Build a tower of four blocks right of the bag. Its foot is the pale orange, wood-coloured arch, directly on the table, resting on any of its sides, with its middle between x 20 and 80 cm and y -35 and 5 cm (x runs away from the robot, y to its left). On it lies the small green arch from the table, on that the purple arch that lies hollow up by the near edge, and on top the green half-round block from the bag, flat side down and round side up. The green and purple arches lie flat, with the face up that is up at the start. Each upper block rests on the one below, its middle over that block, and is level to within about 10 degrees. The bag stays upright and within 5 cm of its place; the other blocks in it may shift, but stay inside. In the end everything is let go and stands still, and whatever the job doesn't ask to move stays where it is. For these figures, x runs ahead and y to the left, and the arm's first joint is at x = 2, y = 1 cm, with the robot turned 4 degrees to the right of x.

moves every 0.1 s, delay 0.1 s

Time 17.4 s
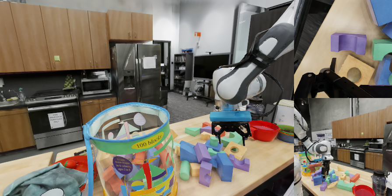C514 R591592394510599490415514552088e627453318

R463524519501496515500
R472531512499497512500
R481532505497498507500
R487529501497499505500
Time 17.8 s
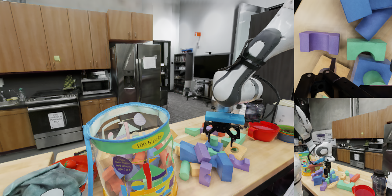C514 R584598399499600495413502549088e626452328

R490520500497500503500
R491512500497500503500
R492507501497500503500
R492503502498499503500
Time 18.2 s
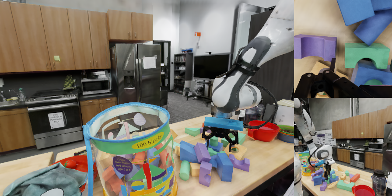C514 R583602398499600494413502549088e624452334

R492502502498499503500
R493502502498499502500
R494503501
R496503501
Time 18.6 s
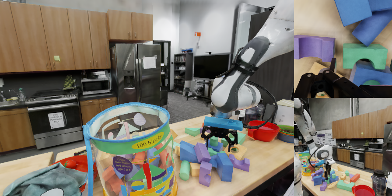C514 R582602399497600493413501549088e624452336

R497502500
hold
hold
hold
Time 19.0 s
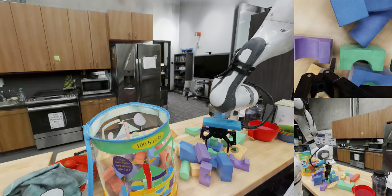C514 R581603399496600492412501548088e624452338

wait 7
R500500500500501500500
R500501501
R499503501
R499505501
R499507501
R499509500
R499511500
R500512500
R500512499
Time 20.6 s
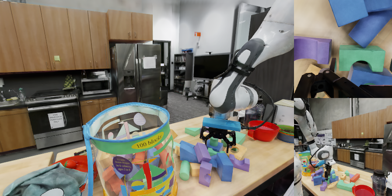C514 R581604399496600492413501548088e623453339

R500512499
R500512499
R500512500
R500512499
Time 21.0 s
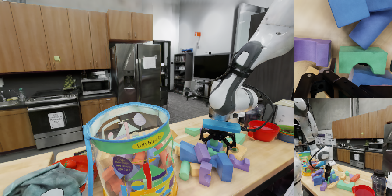C514 R581606399496600492413501549088e622453342

R500511499
R501509499
R501508499
R501507500500501499460
